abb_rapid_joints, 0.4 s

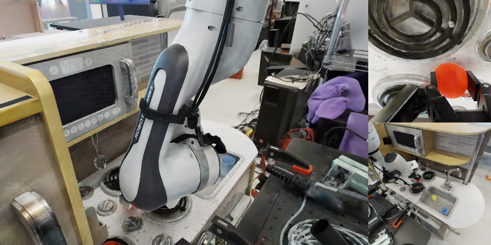R joints 4 63 9 -110 23 200 -29, 631 92 26, 42 6 -90, -20 98 -2, 42. Camera 223 405 524, 53 -70 -48, -80 -61 0
MoveAbsJ [3.6,62.7,9.2,-110.1,23.3,200.3,-28.8], vmax, fine, tool0;
g_MoveTo 41.6;

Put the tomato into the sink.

MoveAbsJ [-10.5,54.3,13.1,-120.1,12.1,194.5,-36.2], vmax, fine, tool0;
g_MoveTo 1.3;
